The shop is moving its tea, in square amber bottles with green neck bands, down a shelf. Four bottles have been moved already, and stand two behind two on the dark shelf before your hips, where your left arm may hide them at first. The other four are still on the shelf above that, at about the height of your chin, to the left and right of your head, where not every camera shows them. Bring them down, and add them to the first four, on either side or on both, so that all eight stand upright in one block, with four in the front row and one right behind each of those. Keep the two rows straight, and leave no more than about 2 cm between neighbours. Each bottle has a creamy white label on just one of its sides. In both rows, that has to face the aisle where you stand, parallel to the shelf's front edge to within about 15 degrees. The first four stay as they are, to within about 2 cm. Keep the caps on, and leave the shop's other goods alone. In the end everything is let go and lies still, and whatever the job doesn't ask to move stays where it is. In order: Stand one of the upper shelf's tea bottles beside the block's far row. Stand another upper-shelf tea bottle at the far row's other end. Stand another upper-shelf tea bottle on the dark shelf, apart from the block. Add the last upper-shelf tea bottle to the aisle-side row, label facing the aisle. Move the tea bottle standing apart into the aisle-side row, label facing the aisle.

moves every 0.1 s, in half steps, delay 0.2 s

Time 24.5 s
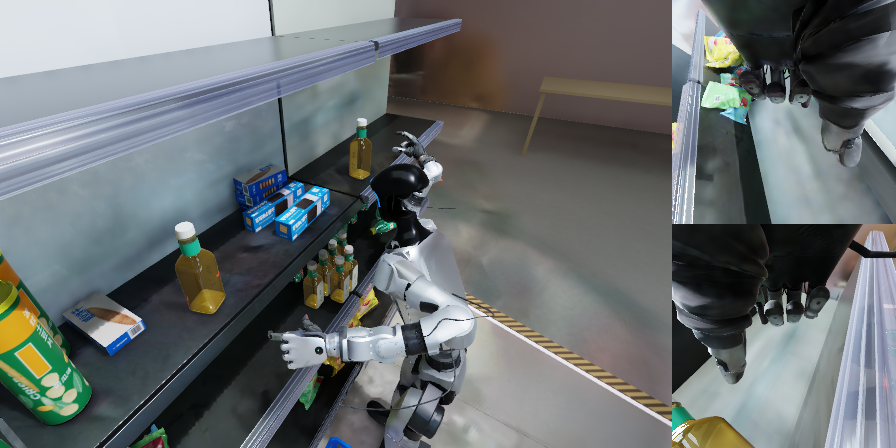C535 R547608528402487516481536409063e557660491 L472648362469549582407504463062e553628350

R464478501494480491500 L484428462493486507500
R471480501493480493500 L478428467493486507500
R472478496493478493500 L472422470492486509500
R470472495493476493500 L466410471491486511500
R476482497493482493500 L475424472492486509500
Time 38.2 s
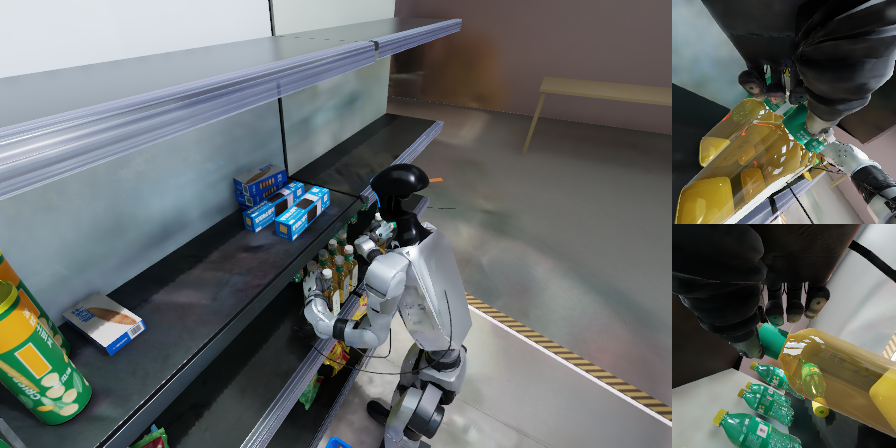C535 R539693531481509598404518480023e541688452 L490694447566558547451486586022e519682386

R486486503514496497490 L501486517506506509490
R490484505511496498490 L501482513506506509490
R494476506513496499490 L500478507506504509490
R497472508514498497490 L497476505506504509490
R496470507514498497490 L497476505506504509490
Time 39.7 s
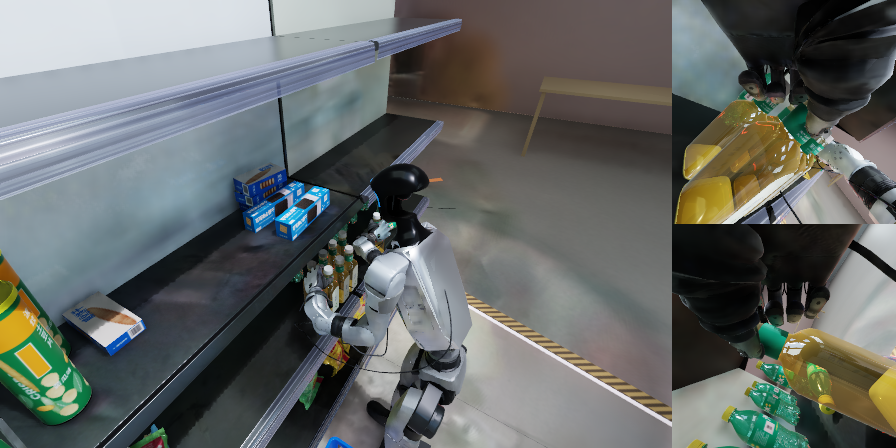C535 R537692531480504598404521479023e541688453 L491693450565560547454482587022e517682388

R502512504 L505508515498496499490
R504516505498500503490 L505512518496496500490
R505516503497500505490 L506512513
R506516502495500504490 L503514507
R504518500 L504518505497498501490
R504520500 L504522505
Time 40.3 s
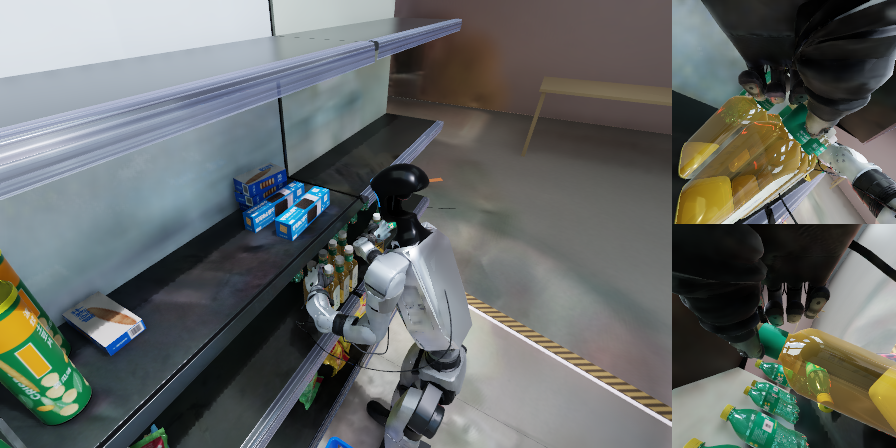C535 R537693532479504598404520479023e541688454 L491694453565560548452483586022e518682389

R504520500 L504520505
R506516499 L505514503
R506512499 L504508500
R506508499499502502540 L503504499499500502532
R506508499499502502540 L503504499499500502532
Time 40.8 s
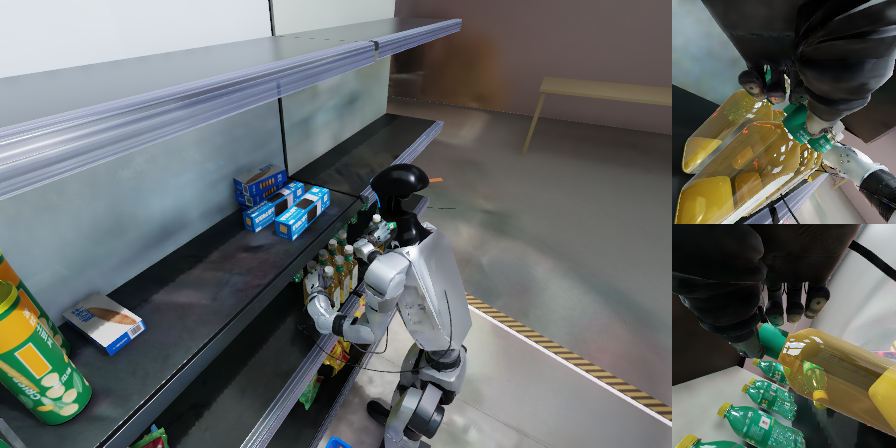C535 R537696532478505598404520478023e542689454 L491697453564560548451484586022e518682390

R504508500496502502533 L503504499499500502524
R501520498490500501509 L505514496494502498505
R501520498491500499500 L503516495494502498500
R501514498 L503514495494502498500
R499510497 L502508497
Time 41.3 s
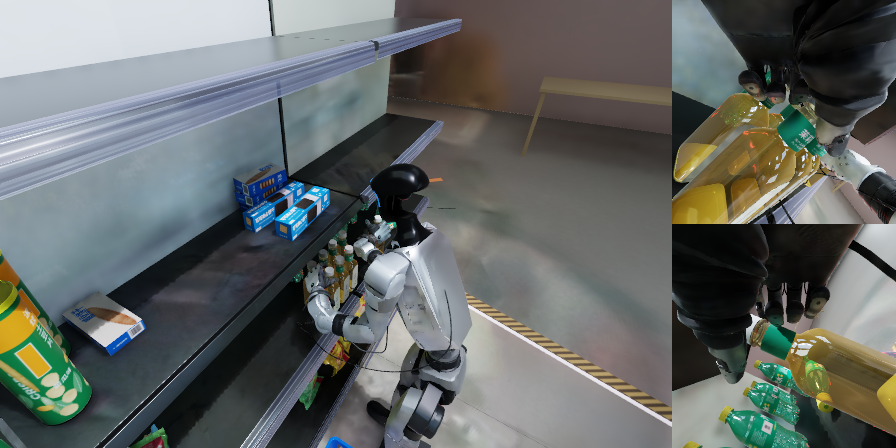C535 R538695532480503598404519479062e542689455 L491696454563560549451481585049e518682390

R501506498
hold
hold
hold
hold
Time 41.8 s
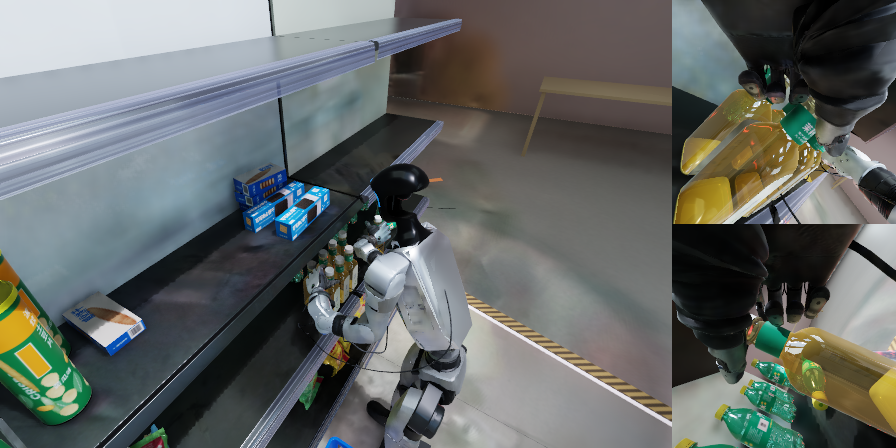C535 R538696532479505598404519479062e542689454 L492697454564560548452483586049e518682390

hold
R502496489 L497498498
R503492481 L496498495
R507484471503496502500 L493496493
R505478470506492502500 L490492494
R506482475509484501500 L488490493
R503486483513478499500 L488488493
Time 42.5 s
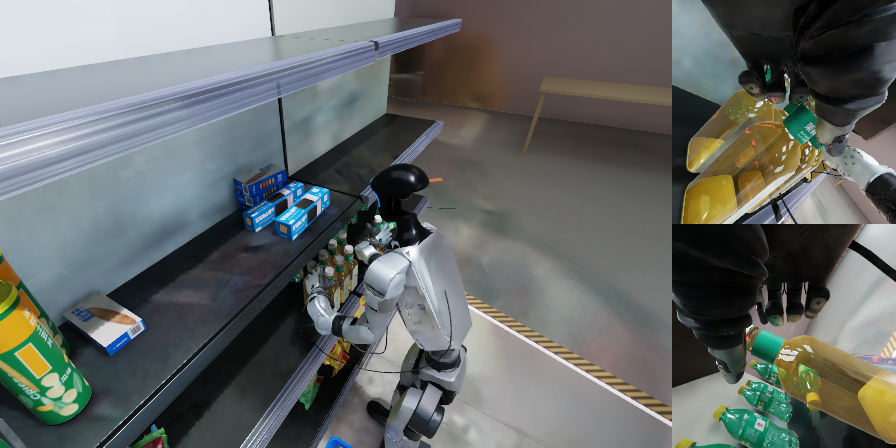C535 R539697529479506598404518478063e542689451 L491697453564561547452484586049e517682389

R504496490515468498500 L488488493503498499515
R499500494517460499500 L489488495503498499515
R500504500515456502500 L489490495501498498508
R499502502515454502500 L487490494
R502502504512454503500 L487488494
